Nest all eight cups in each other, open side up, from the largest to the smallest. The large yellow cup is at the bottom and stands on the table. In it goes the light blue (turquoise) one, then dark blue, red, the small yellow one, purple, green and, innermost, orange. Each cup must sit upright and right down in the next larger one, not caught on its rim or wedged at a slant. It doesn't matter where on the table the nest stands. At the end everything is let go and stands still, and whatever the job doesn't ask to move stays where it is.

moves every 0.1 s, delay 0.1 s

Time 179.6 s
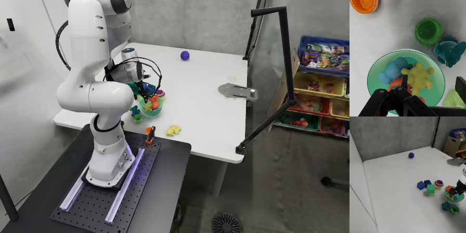C543 R445705497507599508412503547073e435544439

R479505471505501501500
R483516477505502501500
R486525480505502501500
R489523484504502501500
R494525491503502501500
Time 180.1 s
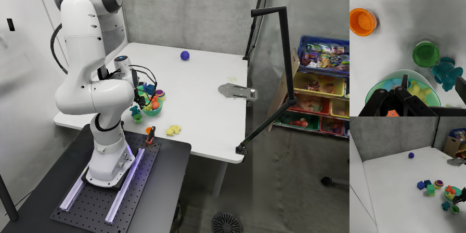C543 R440709489508599511411502545073e428546441

R497523498503503501500
R499522502503503501500
R500520505503504501500
R499517505503504501500
R498513505503504501500
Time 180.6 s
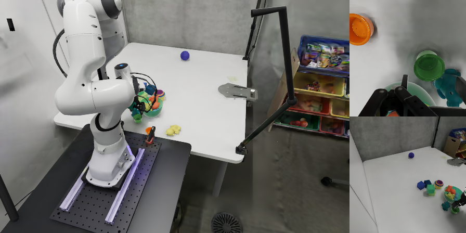C543 R440718488508599511410503543073e424553449

R497510504503504502500
R496509504503504502500
R496509503503504502500
R496509503503504502500
R495508503503505502500
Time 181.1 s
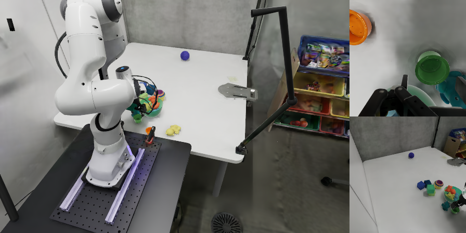C543 R441722488509599511410503543073e424557453

R495505502503505502500
R494503502504505502500
R493500502504504503500
R493499501503504503500
R493499501503504502500
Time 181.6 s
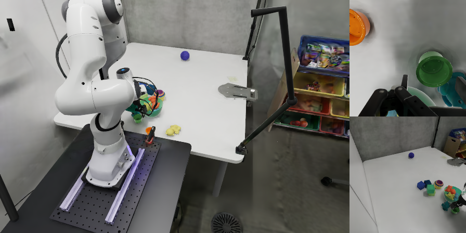C543 R441723489509599511410503543073e423559454

R493499501503504502500
R494499500502504502500
R495499498501503502500
R497499497
R500498497
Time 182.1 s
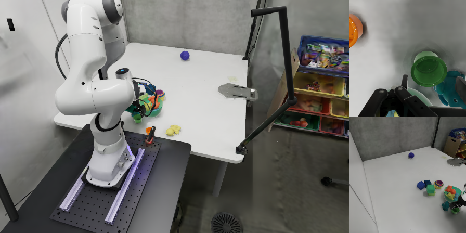C543 R439723489508599513411501546073e423560455

R501498498
R501498499
hold
R499498500
R499498500
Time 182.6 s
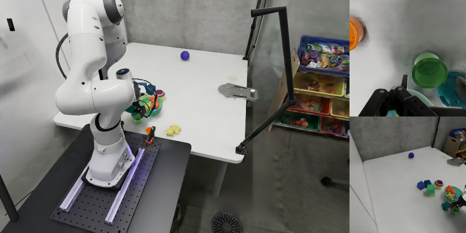C543 R439723489507599513412500547073e424560455

R500498500
R500498500
R500498500
R500498500
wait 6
R500500497
R500500494
R500503496
R500506499
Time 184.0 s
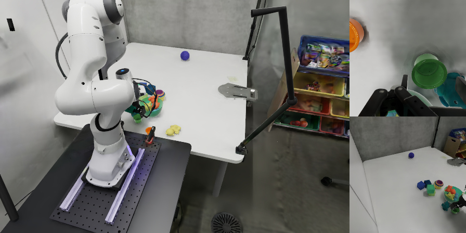C543 R439723488507599513412500547073e424559454

R500507502
R500510501
R500513500
R500513500
R500513501
R500511502
R500510503
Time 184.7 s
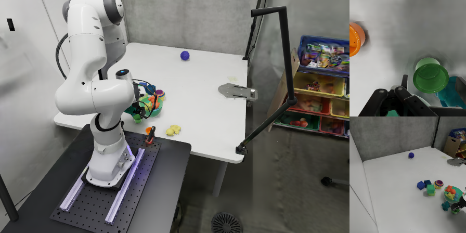C543 R439724487507599512412500547073e424560455

R500509504
R501509504
R501509503
R501508503501499499468
R500506502501499499468
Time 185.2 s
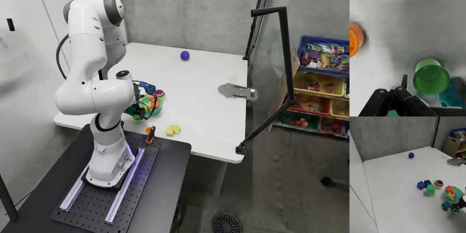C543 R439726487507599513412500547070e423562456

R500503502500500499471
R500500501500500500481
R501499500500500500486
R501500499499500500486
R501500499499500500486
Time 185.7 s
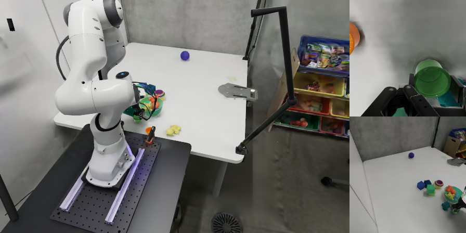C543 R439727488507599514411500547055e422563457

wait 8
R500491497
R499482495
R496463491
R493445488
R491425487
R489413485
R489429486
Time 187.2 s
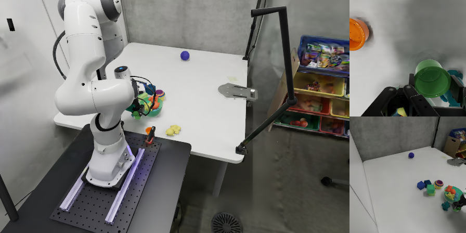C543 R439714488509599512412502547055e424552447

R497435499
R507441512
R517457525
R522469534
R523482538
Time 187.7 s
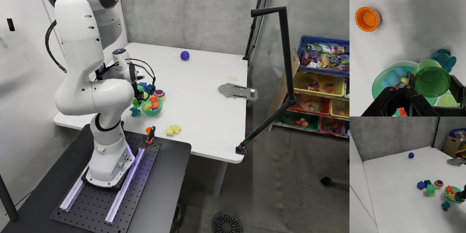C543 R442696493508599513412501547055e430538431

R515492528
R513497530
R513501533
R516503540
R512504533
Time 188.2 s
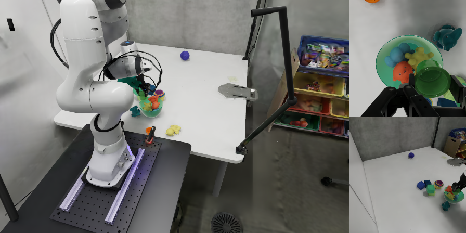C543 R450693505508599513412501547055e435539431

R514505534
R514505536
R517504542
R512504534
R513504536
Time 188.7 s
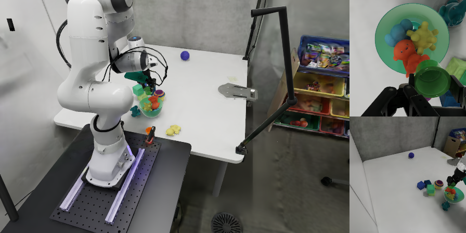C543 R458693517509599513412501547055e439543437

R514505538
R517504543
R512504535
R512509536
R512514538
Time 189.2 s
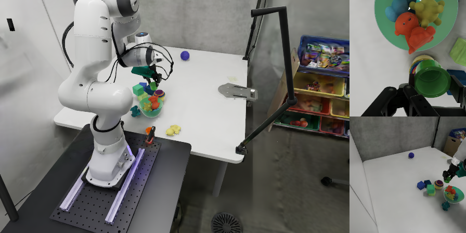C543 R465693528509599513412502547055e442547442

R513517540
R510515534
R505521527
R501523520
R498524516
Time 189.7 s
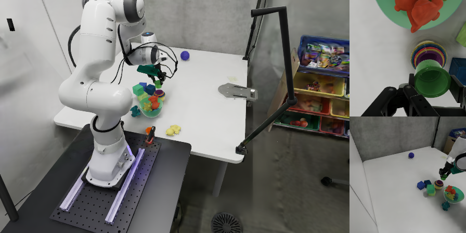C543 R471698538509599512412502547055e445554449

R497522514
R497519513
R496514512
R495511510502500502490
R494510509503500502490
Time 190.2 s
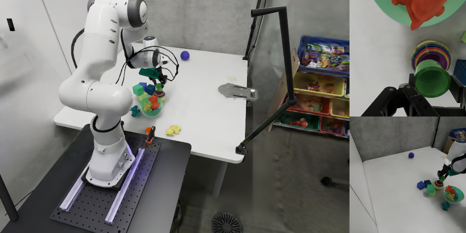C543 R472704540509599511412503547055e447559453

R494510508503500502490
R494511508503500502490
R494510509503500502490
R494508510504500502490
R494505510504500502490
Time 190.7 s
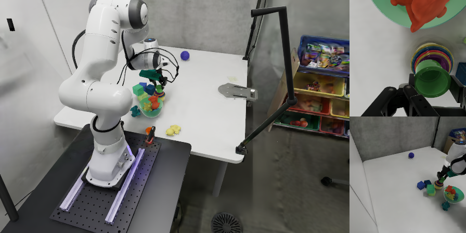C543 R472707540509599510412503546055e447561454

R494503509504500502490
R494502509504500502490
R494501509504500502490
R494501509504500502490
R495502506
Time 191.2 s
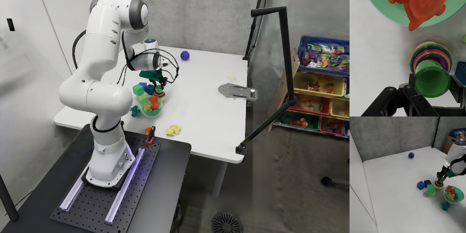C543 R471708541508599512412502547055e447562455

R497502504
R499501502
hold
hold
hold
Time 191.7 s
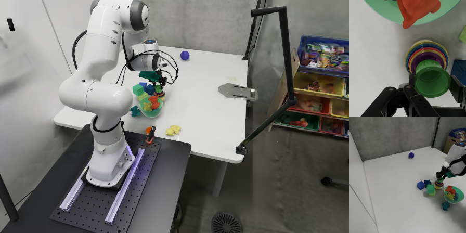C543 R470708542507599514411500547055e448563455

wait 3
R500502500
R501504502
R501507503
R501510503
R501514503
R501516502
R501513502
R500514499
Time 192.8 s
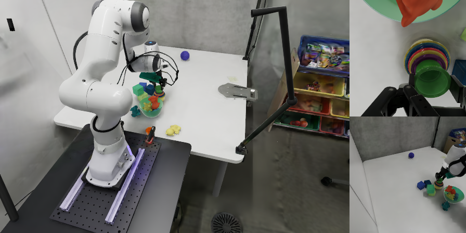C543 R470711543507599514411499546055e448565456

R500517497
R499519495
R499519495
R499520493
R499521490
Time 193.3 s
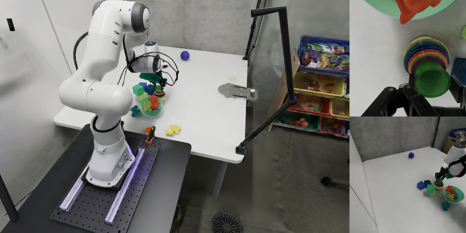C543 R470711544507599516411499546055e448566457

R499521490
R498520490
R498520489
R498520489497500500490
R498520489497500500490
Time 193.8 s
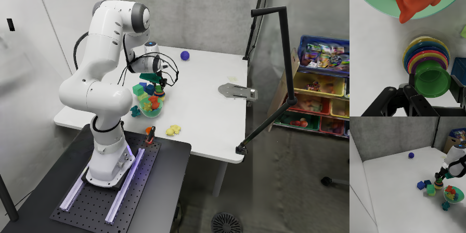C543 R470712544507598516411499546055e448566457

R499520489497500500490
R499517491
R501506497
R502498501
R502498501
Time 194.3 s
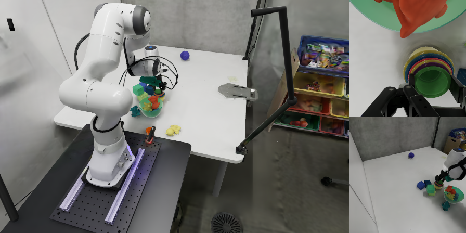C543 R470717541506599514411499546055e448568458

R502498501
R502498501
R502498501
R502498501
R501498501
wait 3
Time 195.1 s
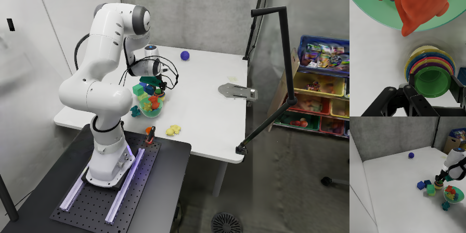C543 R470717541507599514411500546055e448568459

hold
hold
R500498500500501500514
R500498499500501500514
R500490499500501500514
R500482498499501500507
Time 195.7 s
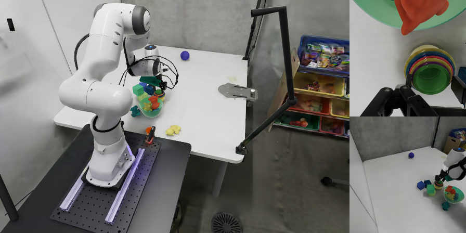C543 R470717542507599514411500546066e448568458

R498466487
R496452475
R494453459498500501500
R492459446497500501500
R490467437496499501500
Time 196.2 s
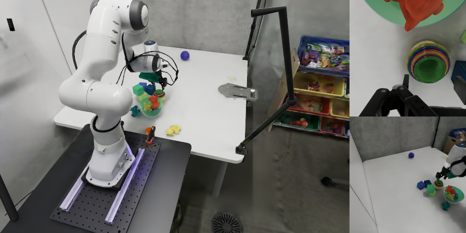C543 R470706538507599514412500547069e447561453

R492477448497499501500
R492483448497498501500
R493487447498498502500
R493489443498498502500
R494489455
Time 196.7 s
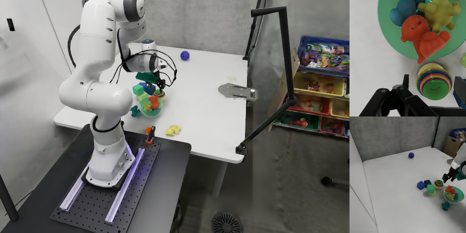C543 R468703523506599509412501547069e446552446

R493489454500497501500
R491489453500496501500
R490490447500496502500
R492490457500497501500
R492489455500497501500
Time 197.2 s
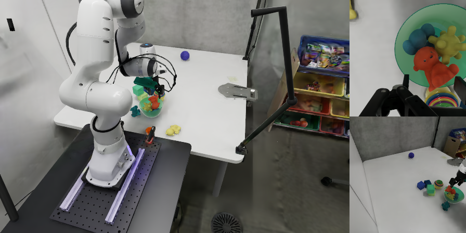C543 R467703508505600506412501547069e446547440

R491489454500497501500
R491490448500496502500
R494490457500497501500
R494490456500497501500
R492490454500497501500
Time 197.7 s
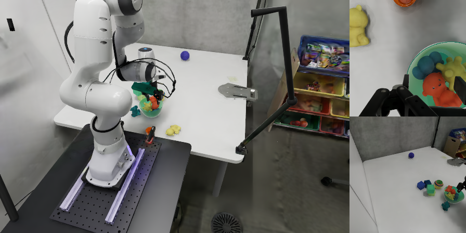C543 R465703494503600503411501546069e446543435

R491491449500496502500
R493491458501496501500
R493494457501497501500
R492498456501497501500
R492502451500497501500
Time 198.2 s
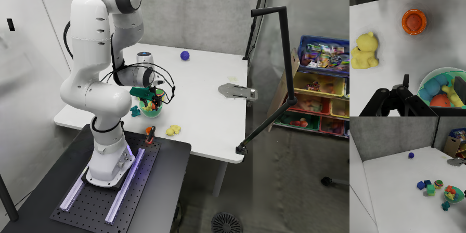C543 R463703478501600501411501545069e446540430

R494501461501497501500
R496508464501497501500
R496516467501497500500
R496524467501497500500
R496523473501497500500
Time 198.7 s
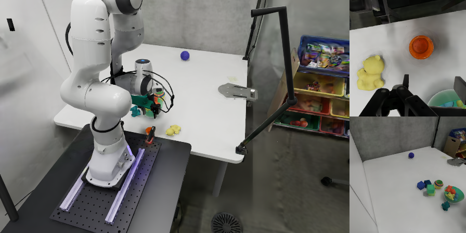C543 R462707467501600500410501544069e448540431

R495526481501497501500
R496525488501497501500
R497524492501497501500
R499522494
R500519496
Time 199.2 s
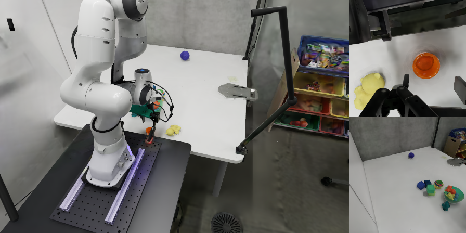C543 R461716461500600499410500544069e450547439

R501514498
R500512499
R500510499
R500510499
R500510499
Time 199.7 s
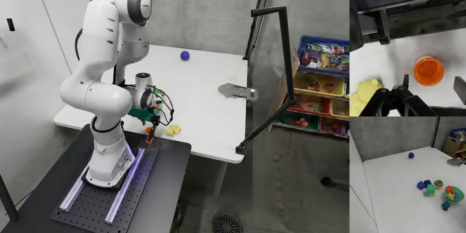C543 R461721460500600499410500544069e452552445

R500509499
R500506500
R500504500
R499501500
hold
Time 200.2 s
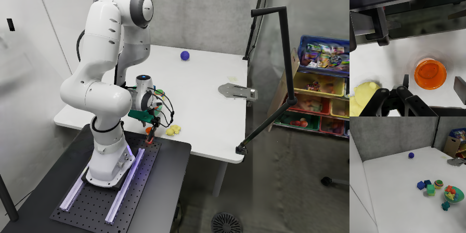C543 R461724460500600498410500544069e453555447

hold
hold
R499499498
R498499497
R499499497
